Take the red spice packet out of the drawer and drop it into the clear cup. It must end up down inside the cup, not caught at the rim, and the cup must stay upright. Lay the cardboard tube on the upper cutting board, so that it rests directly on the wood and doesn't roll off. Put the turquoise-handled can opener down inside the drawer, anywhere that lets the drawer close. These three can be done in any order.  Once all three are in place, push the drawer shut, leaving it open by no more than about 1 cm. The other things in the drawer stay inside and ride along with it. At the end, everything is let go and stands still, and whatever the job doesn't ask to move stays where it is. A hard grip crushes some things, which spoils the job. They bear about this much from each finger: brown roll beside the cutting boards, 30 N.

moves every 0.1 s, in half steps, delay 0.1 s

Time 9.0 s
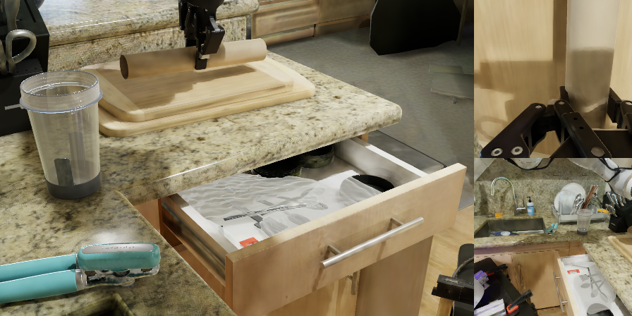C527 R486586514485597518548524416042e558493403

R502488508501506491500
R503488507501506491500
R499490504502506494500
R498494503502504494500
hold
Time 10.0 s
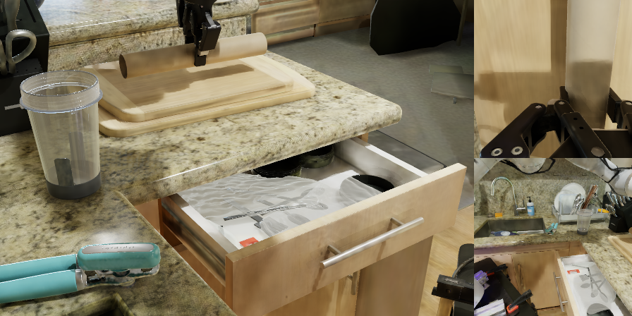C527 R486584515490598520547522415042e556495404

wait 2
R499508497
R499520497
R501534498
R499546497
R497544501
R494538501
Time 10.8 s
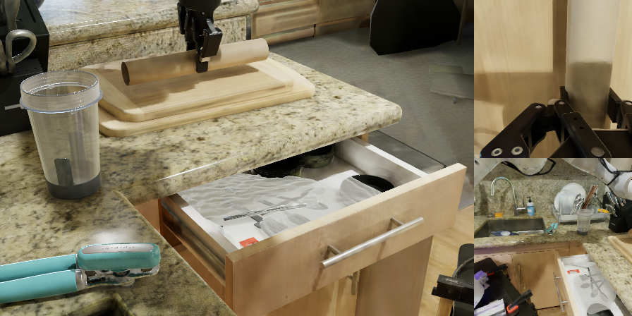C527 R487588515491598519547520414042e556497404

R492524504503500507500
R492512504503500507500
R493506503503500507520
R492504502501500506520
R492504502501500506517
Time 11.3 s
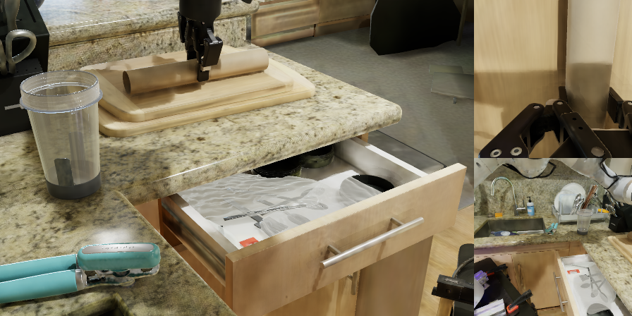C527 R487592515492598519548520414049e555498405

R493504500501500506508
R494504501501500506500
R500504500
R501504498
hold
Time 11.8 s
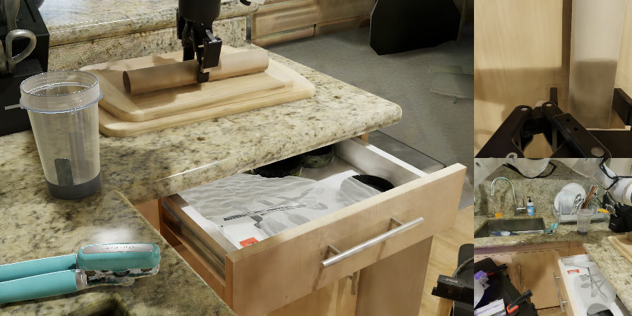C527 R486592516490597520547522415062e555498405

R501498496
R501496496
R501496496
R502484494
R504470491
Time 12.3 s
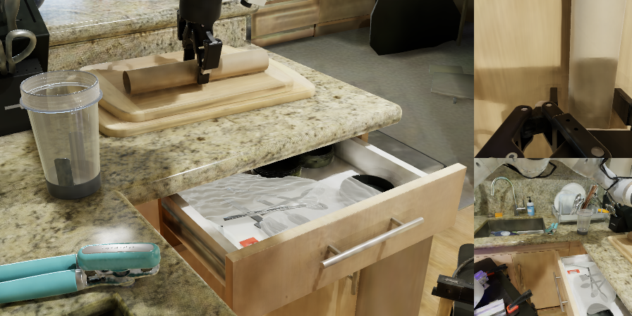C527 R486593516490597520547522414062e556498405

R508432484
R512400475
R527400438496512499500
R542414405491526496500
R560458364486548496484
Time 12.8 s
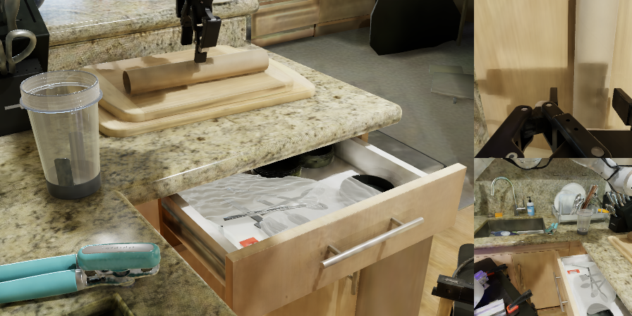C527 R485580514486597521543525413062e558491401

R571496336484566494484
R580522320484576494487
R584532318486580496500
R584532320488580497500
R586526324488582499500
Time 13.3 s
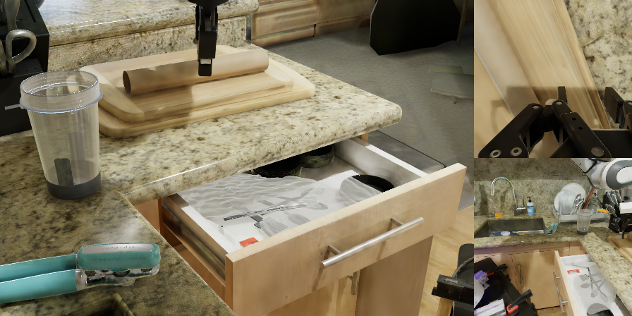C527 R493581486494599515504515401046e561474385

R584522328488582499500
R583520329487582501500
R575522348489584502500
R567524367489588502500
R562544385492576502500
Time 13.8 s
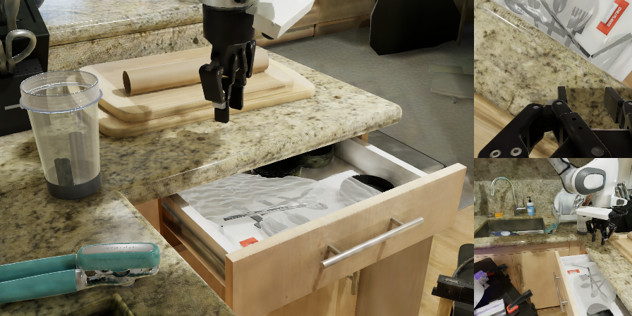C527 R504589455499600507453505412046e569463372

R557562396493564500500
R548580417494550501500
R539590435494544501500
R525582459496536502500
R518576481498530499500
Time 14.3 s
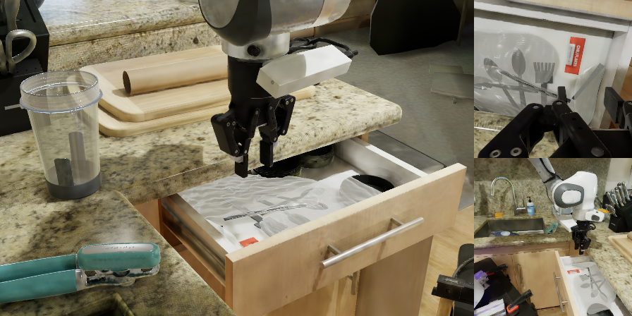C527 R513602436499600500425500434046e571461368

R508558498501522498500
R504544508501516498500
R501526513501510498500
R500512514501508498500
R497504515
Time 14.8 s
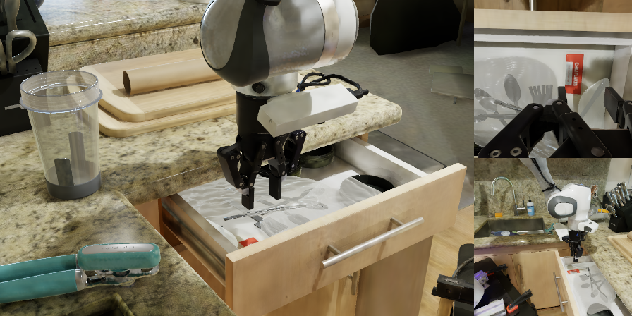C527 R516612432500600499418499442046e566464368

R494500516
R494500516
R494500516
R493500514
R494502513
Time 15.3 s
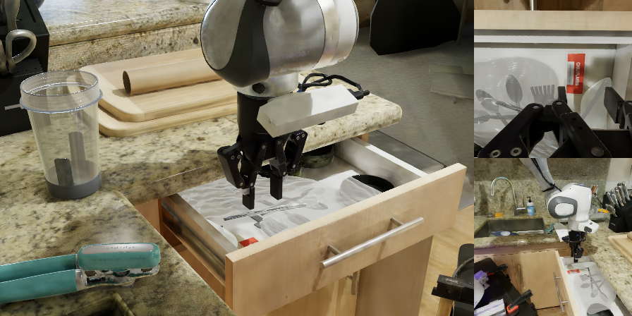C527 R516612433500600500417499444046e566464369

R496504507
R498504503
hold
hold
hold
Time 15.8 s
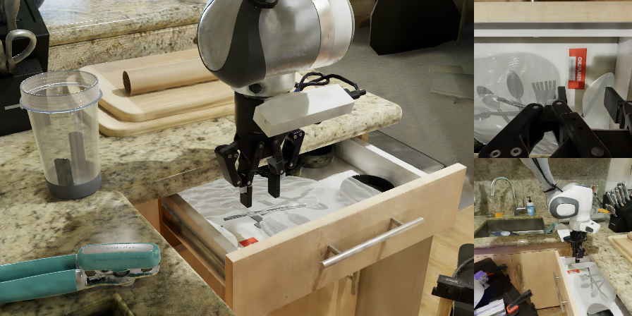C527 R515612435500600501417500444046e565465369

R501498496
R502498497
R502498497
R502498497
R502498497
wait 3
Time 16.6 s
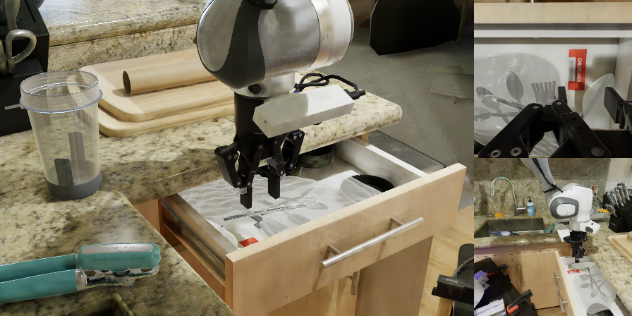C527 R515612434500600500417500444046e564465369

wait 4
R502508497
R502518494
R505542489
R508564484
R511578488
R511584495
R511580502506496502500
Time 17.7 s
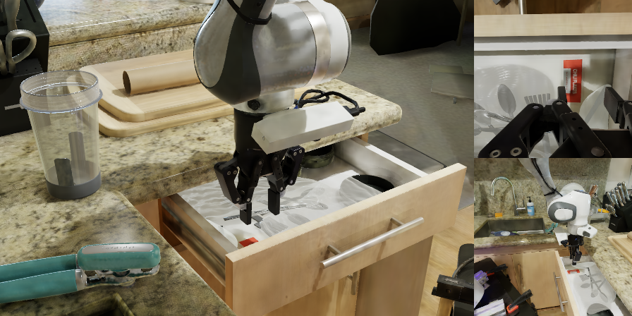C527 R515619431500600498416499446046e562467371

R507576507506496502500
R504566512506496502500
R502560516506496502500
R498548518506496502500
R498538518506496502500
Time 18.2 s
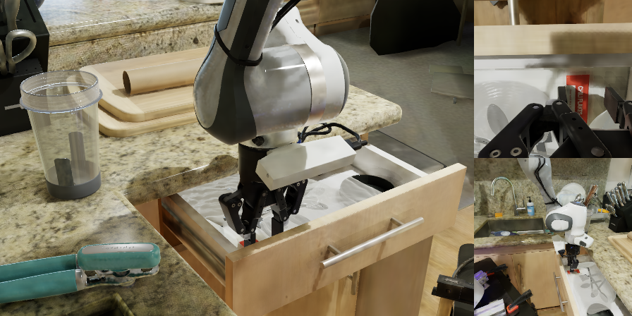C527 R517629429501600498416499446046e556473374

R499530516506496502500
R499526516506496502500
R500522514506496502500
R500520514506496502500
R500516514506496502500
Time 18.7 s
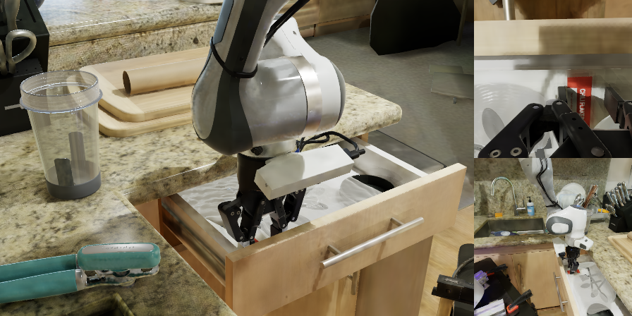C527 R516632429501600498416499446046e554475375

R501516513506496502500
R501514513506496502500
R501514513506496502500
R502514511504496501460
R502510508502498501460
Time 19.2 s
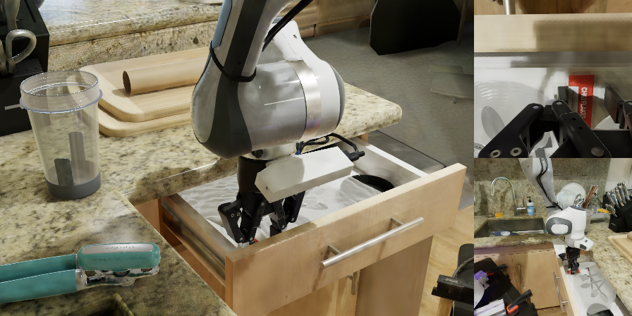C527 R516633430500600499417500445044e554476375

R499506504500498500460
R501502503500500500467
R506504502500500500474
R504504501500500500475
R506504499500500500475
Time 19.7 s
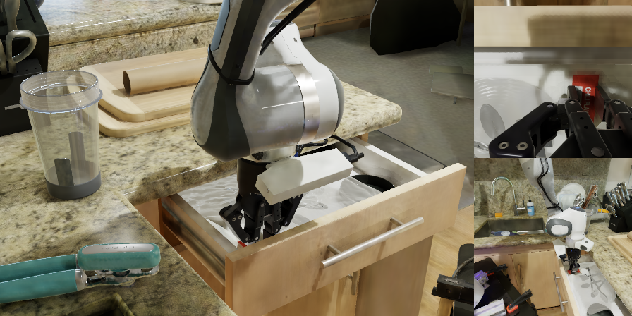C527 R516634431499600500417500444024e553477376

R504504498500500500475
R504504498
R504504498
R504504498
R504504498
R504504498
R504504498
R504504498
R504504498
R504504498
R504504498
R504504498
R504504498
R504490498
R504478498
R504438498
R504400498
R504354491
R507320476
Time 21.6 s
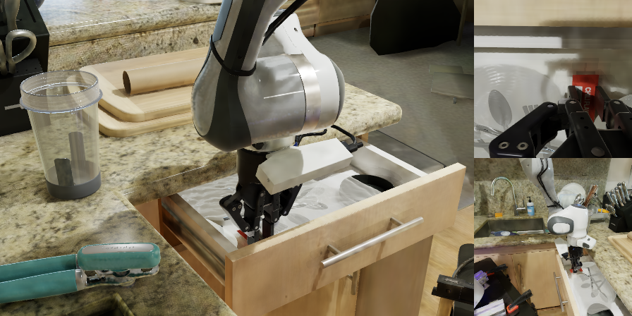C527 R515629435499600503418501443024e556474374

R507304461494504498490
R507302454491506499490
R491312448495498504490
R477322448501488510490
R452340446508474517490
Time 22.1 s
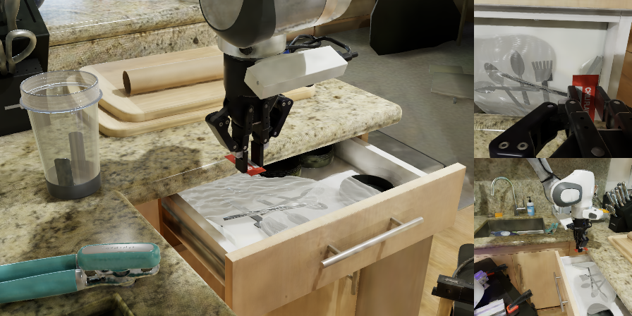C527 R510596437498600505420501440024e574459367

R433354446513464523490
R420368447517460526490
R410376452520456528490
R399384457522450532490
R391390461525444531490
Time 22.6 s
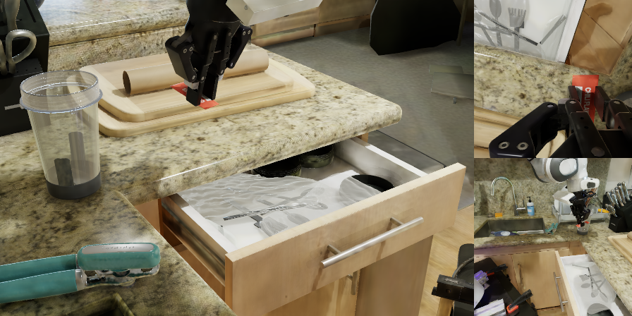C527 R492569432479597514437497422024e591452365

R385406467523454527490
R377422468517468521490
R379446469511482517490
R377468475507490512490
R393490484506496509490
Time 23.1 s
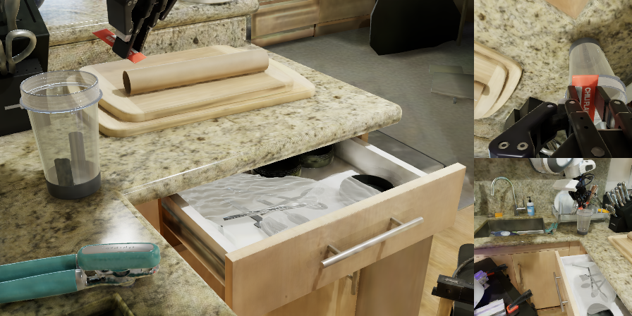C527 R470552427458589519457499410025e591452363

R407502488506498506490
R431506492
R450502493
R470498494
R483494496
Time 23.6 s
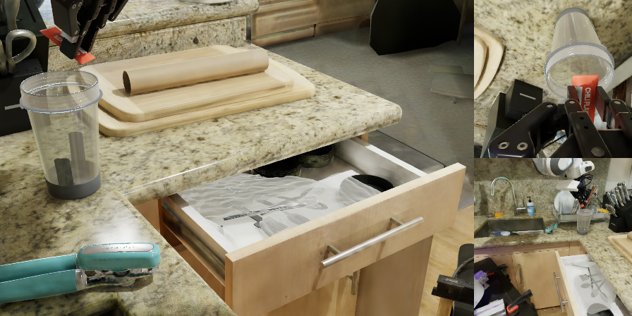C527 R456553426455587521458500409025e580455361

R492494494
R496494492
R498496492
R498496492
R499498490
R501498491
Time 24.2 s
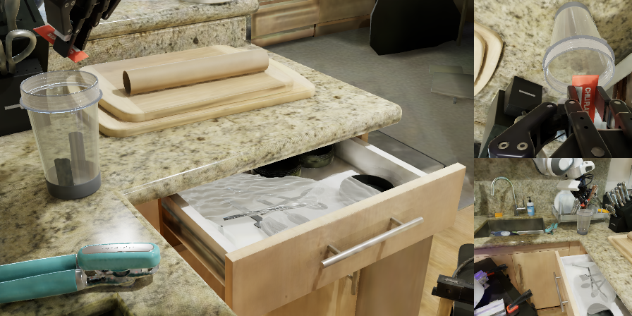C527 R454552426454586521458500409025e579456361

R502498494
R502498497
R506500499
R504500501
hold
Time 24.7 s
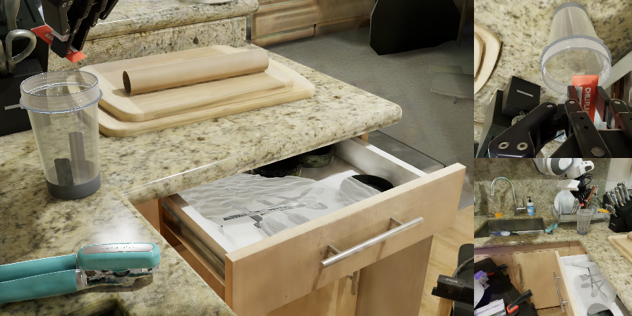C527 R454552425454587521459500409025e579456361

hold
hold
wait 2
R497510501
R492524504
R487544508
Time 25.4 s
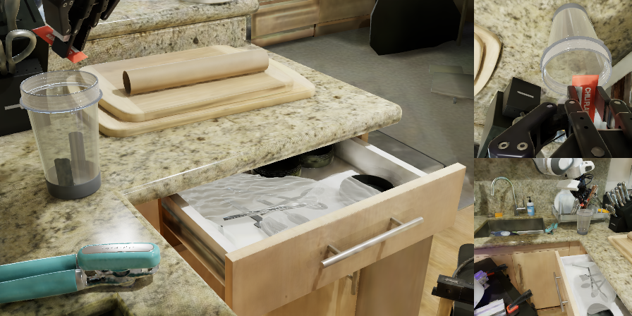C527 R454552425455587520458499409025e578456361

R482562512
R480568515
R481566521506500502490
R484554520508500503490
R487542520507500504490
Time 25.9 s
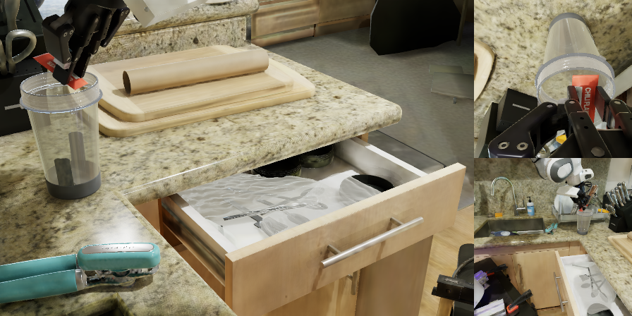C527 R453562425456588518458498409025e573458360

R489526517505500503514
R490514515505500503512
R490506515505500503512
R490504515505500503506
R491504513505500503500
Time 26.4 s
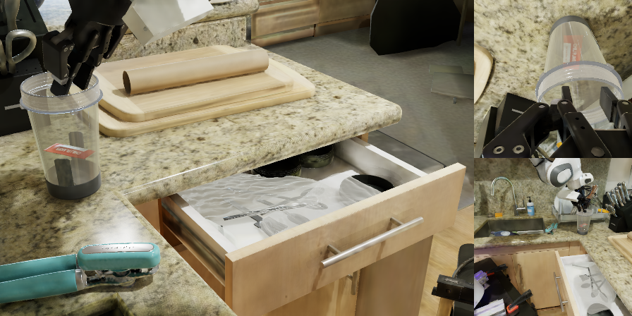C527 R453565425456588519458499409037e571460361

R493506514
R494506513
R494506508
R497504505
hold
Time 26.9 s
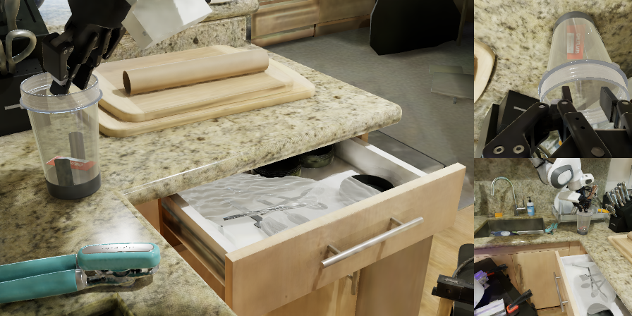C527 R452566427455587521458500409037e570460361

hold
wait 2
R501484498
R501472498
R502434497
R509402494
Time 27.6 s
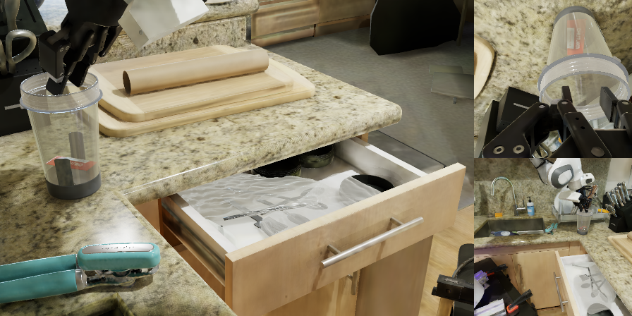C527 R450564428454586522459501409037e570460361

R526408443494490487500
R542428394491480474500
R554466351489472466537
R562494332491468460537
R566514325492466458534
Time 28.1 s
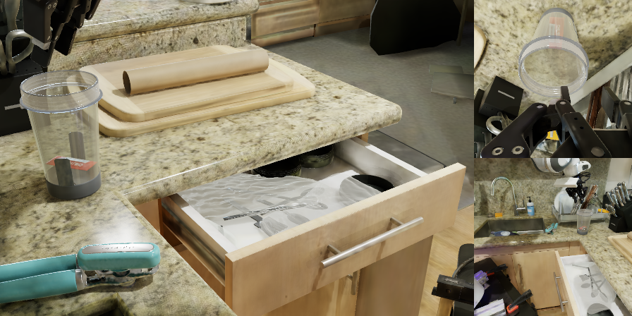C527 R452552415460591515472503404044e578456360

R571522326493466457525
R571538340492462454516
R568548358493460452507
R556566398496464459500
R540582433499472466500
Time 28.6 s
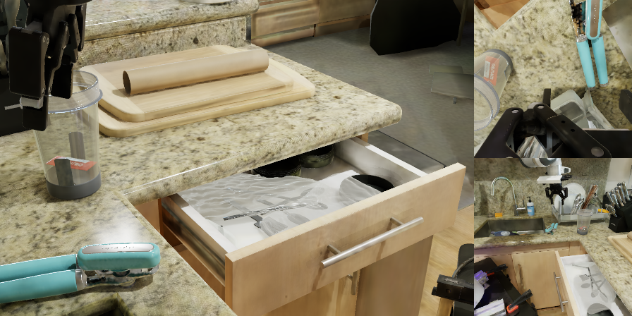C527 R460558383483599502498502400074e581455356

R527588467499480473500
R516586487498484477500
R511564495499490483500
R506542499499494487500
R504520501498498492500
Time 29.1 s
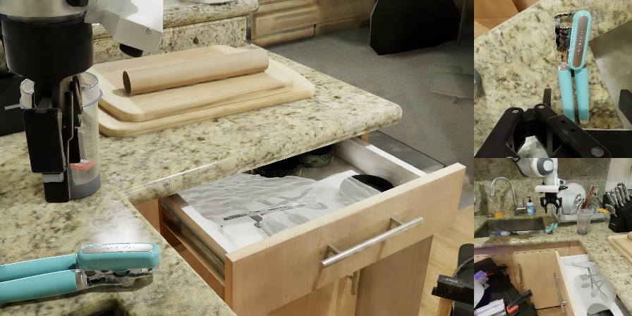C527 R464573376496600501512501401074e574458354

R506506499497500493500
R507498500497500493500
R508496498499500494500
R510496499
R511498498499502494500
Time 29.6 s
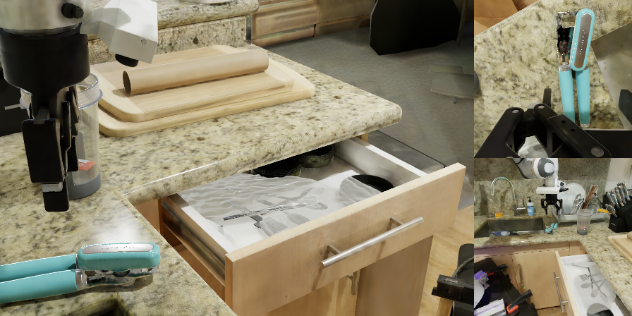C527 R464575376498600501513501401074e571459353

R510498499
R506500499
R503500499
hold
hold
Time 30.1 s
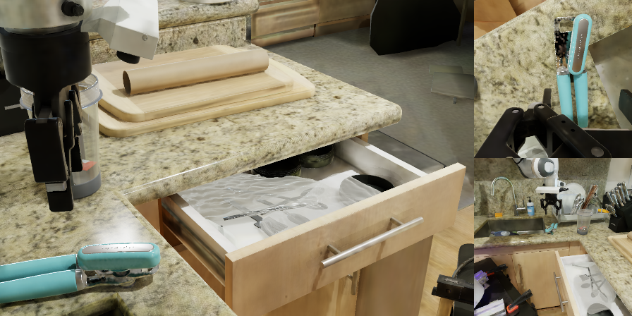C527 R465575376500600500513500401074e571459353

hold
R494512501500500500500
R490526501500498500500
R479554498500492500500
R469578499500488500500
R465588498501486503500
R466590501502488504500
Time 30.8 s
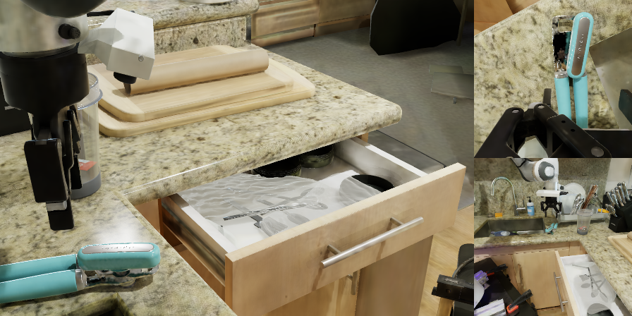C527 R464581375502600499515499401074e567462353

R472586503501492506500
R478578504501494506500
R482570505501494506500
R484564506501494506500
R485548504501496506500
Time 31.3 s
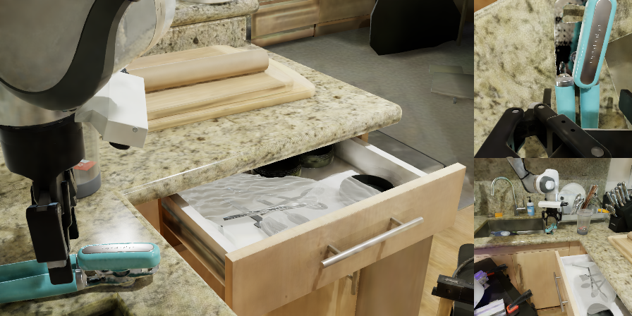C527 R462597375502600500518499402074e559468352

R486534503498496506500
R486522503500496507500
R486512503500496507500
R487506501501496506500
R487504501501496506500
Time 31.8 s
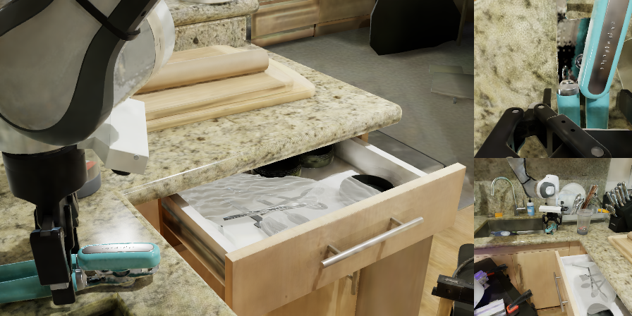C527 R461603376502600500517499402074e555471352

R489502502501496506460
R490502501501496506460
R492502502501496506460
R493502500499496504460
R497502501499496502460
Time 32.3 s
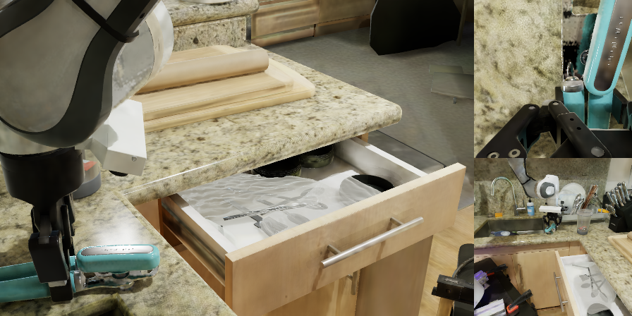C527 R460603376501600500518500402051e555471352

R500502500499498502460
R500504500499500502460
hold
hold
hold
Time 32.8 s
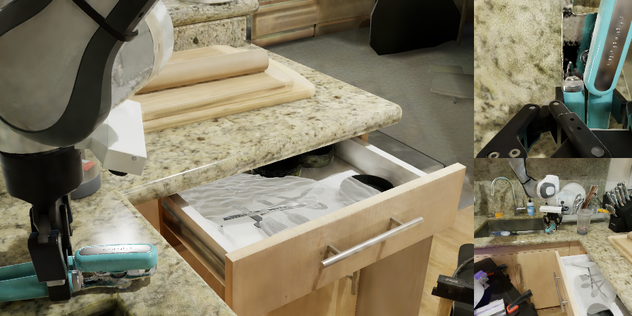C527 R460603376500600500519500402051e555471352

R503502499
R511494505
R519486511
R546458528
R573430546
R607420577498492499490
R630412597497486498490
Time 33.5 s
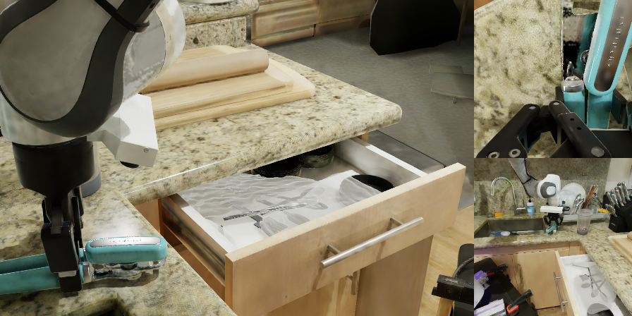C527 R463601380500600499519499402051e558469354

R649428612495480497490
R658446616493476496490
R660460614492474494490
R657468610492472494490
R651470608492472494490
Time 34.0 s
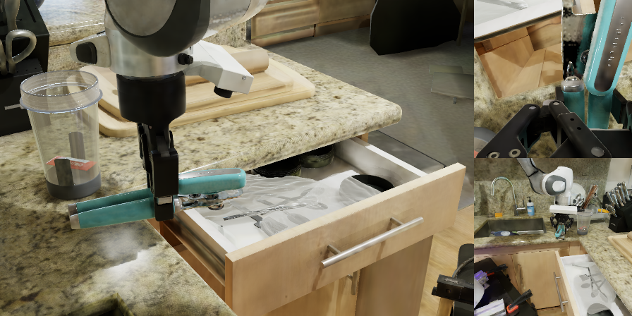C527 R486595404501600496531496405051e571460362

R648470606491472496490
R646470605489472495490
R645470604489470495490
R641490599490470493490
R634508595490470493490
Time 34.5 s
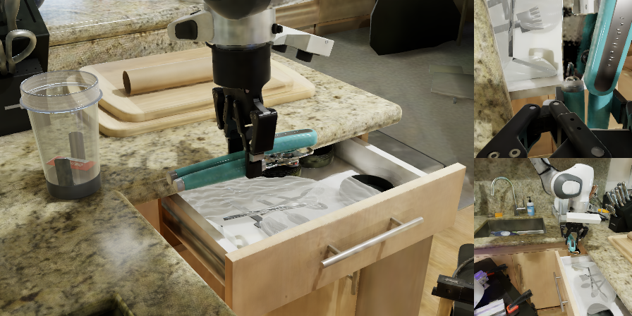C527 R512595428504600492546491412051e578457370

R612538570492478494490
R590564553494486494490
R557574531495494497490
R534578518
R516558508
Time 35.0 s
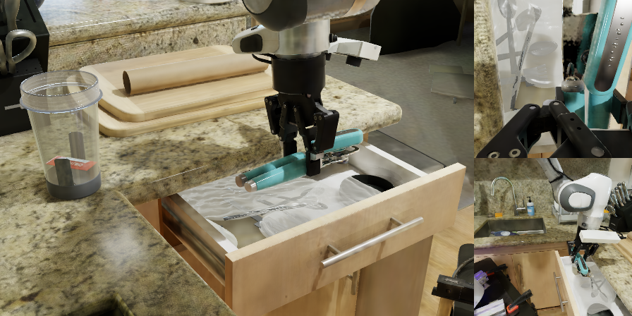C527 R531605442507599488555486418051e577460376

R505538503
R498512503
R493494503
R492486504
R492482504
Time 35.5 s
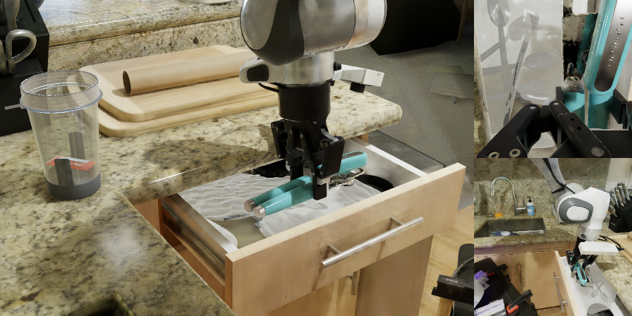C527 R534613442509599488555485418051e572464379

R492482504
R492482504
R493484503
R496486499
R499488494
R501490491
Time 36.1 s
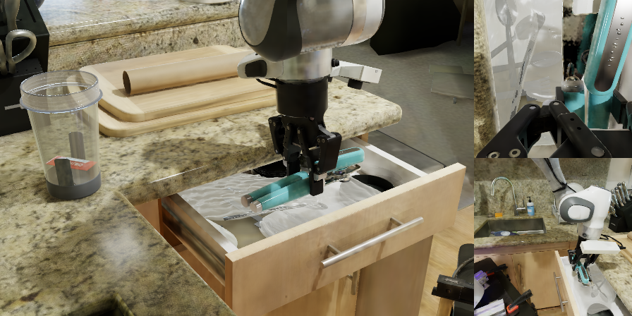C527 R532612443507599489555487418051e572463379

R503494492
R503496495
R505500496
R504502498
hold
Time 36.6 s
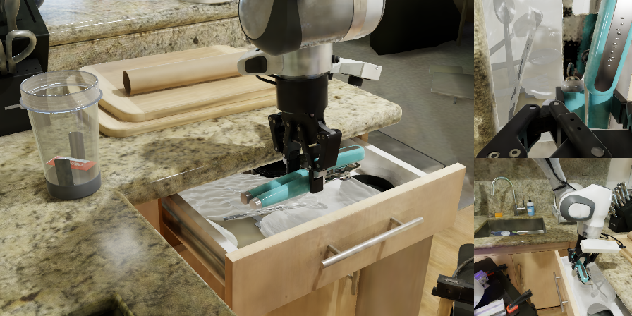C527 R532611443507599488555486418051e573463379

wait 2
R503516499
R503530499
R500558500
R499582504
R499594509
R498596513506498499490
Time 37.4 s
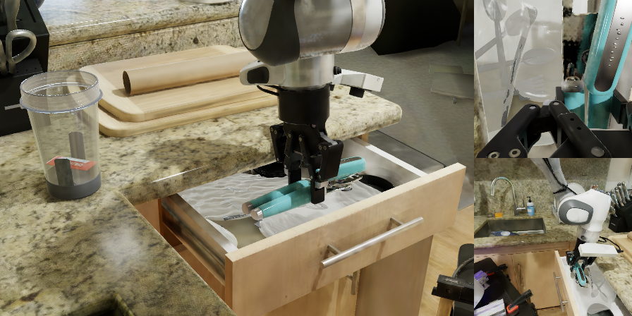C527 R533616441507599486555484418051e571465381

R496588517506498499490
R492578519
R489562519
R493552514
R493542514
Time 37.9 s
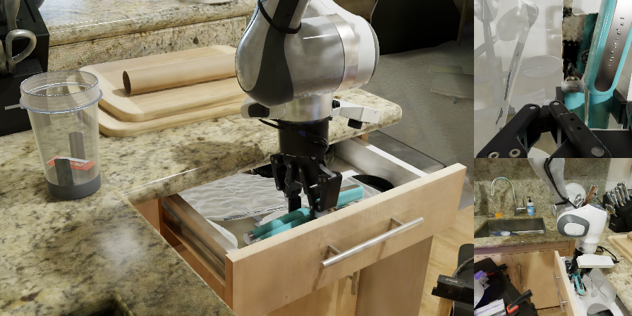C527 R533628441507599486556485418051e564471385

R493534514
R493528514
R493522514
R493520514506500499514
R493518514506500499508
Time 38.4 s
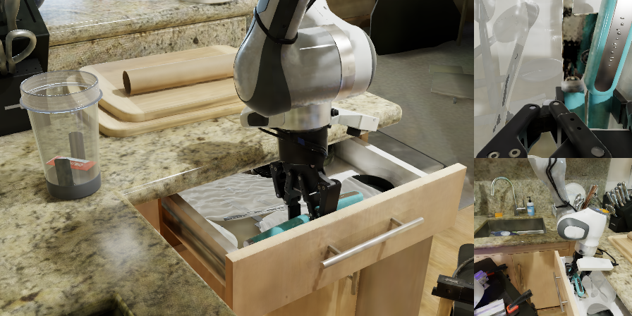C527 R533630441508599486556484418051e563473387

R493518514506500499508
R496518509
R499518504
R501512503
R501512503
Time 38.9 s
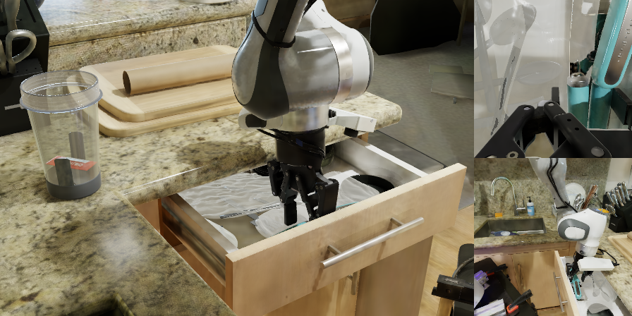C527 R533631442507599488556486418059e562473387

R501512503
R501512503
R501512503
R501512503
R501498503
R501486503
R501448503
R501410503
R504380493501514498500
R512362479501528498500
R514380476506552499460
R523408462506570499460
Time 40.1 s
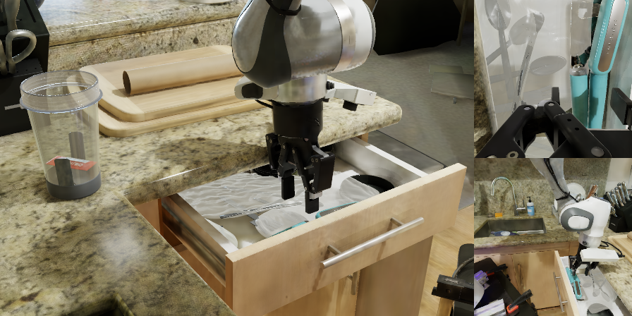C527 R531618445506599490550488414057e567468383

R529438452504582498460
R532456452505586496460
R530462455507588497464
R526464457509590497473
R525464459508590498482
